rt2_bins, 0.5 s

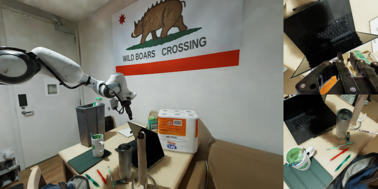R 784 -1 306, 36 7 -93, 46 85 24, 22. Camera 224 -624 575, 74 66 -11, 67 -75 -2

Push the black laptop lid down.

0 171 126 110 125 116 110 254
